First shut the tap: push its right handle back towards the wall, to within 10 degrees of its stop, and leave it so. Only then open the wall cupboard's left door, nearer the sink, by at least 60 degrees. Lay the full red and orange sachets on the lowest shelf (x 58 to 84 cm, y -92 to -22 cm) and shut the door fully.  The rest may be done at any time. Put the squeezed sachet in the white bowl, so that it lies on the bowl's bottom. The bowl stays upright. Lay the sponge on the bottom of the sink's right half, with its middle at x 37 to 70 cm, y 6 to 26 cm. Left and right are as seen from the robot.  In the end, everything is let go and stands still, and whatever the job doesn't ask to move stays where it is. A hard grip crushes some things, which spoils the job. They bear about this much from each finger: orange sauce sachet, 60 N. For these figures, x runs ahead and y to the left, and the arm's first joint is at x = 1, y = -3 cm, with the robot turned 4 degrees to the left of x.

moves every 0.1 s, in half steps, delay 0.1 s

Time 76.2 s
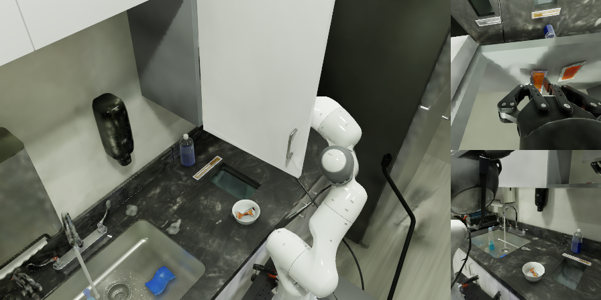C544 R506728600451573549429499430034e594725471

R501500516506510501490
R503498517506510501490
R503498517506508501490
R503496517506508501490
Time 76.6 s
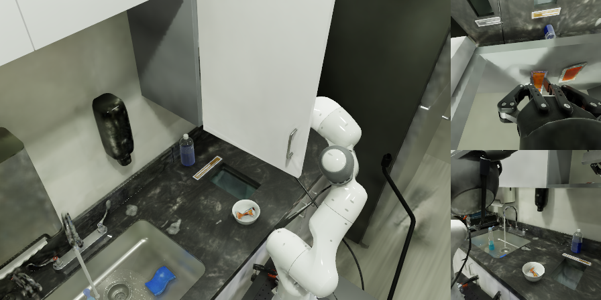C544 R506728600451572549428499430034e594726471

R504498513504508501490
R503500509504506501490
R501500504
hold
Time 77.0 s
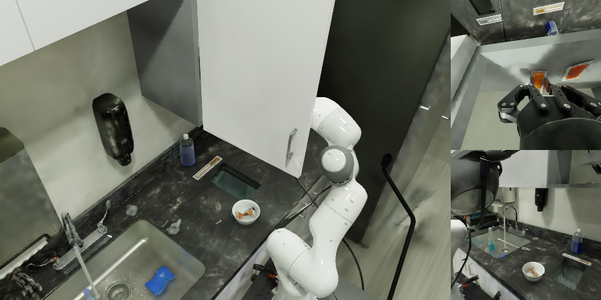C544 R506728602452571552426500432034e594726472

R504498499
R506498499
R506498499
R504500499
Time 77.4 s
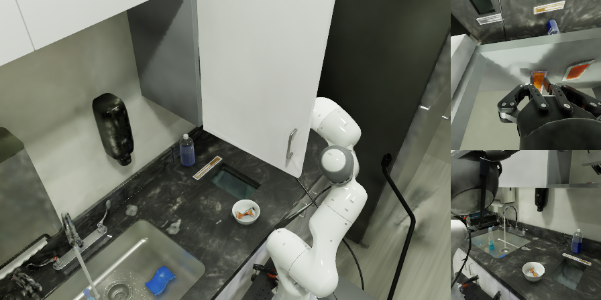C544 R506728602452570553426500433034e594726471

hold
hold
hold
hold
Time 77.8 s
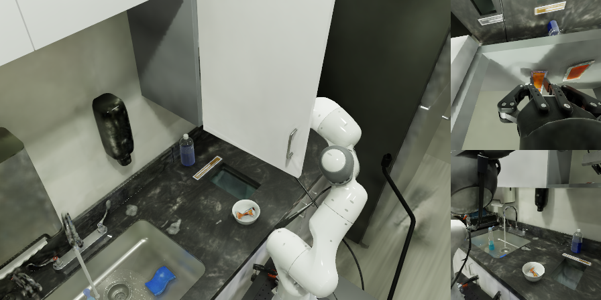C544 R506728602453571553426501433034e594725471

hold
R500498500498498500529
R500498500498498500529
R498498500500498500529
R498498500500498500521
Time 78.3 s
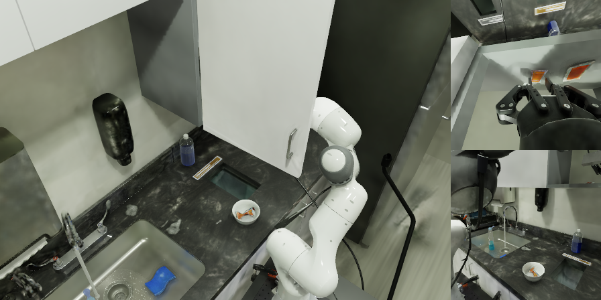C544 R507728602453571553426501433047e594725471

R510476492500500500511
R519454483
R549424454497500504500
R572404426493500505500
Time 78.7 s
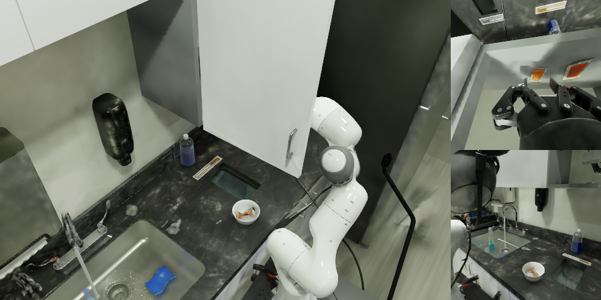C544 R508725602453570554425501434063e595724469

R602402395485502505500
R618408377481502505500
R622426366479502506500
R623438360478502508500
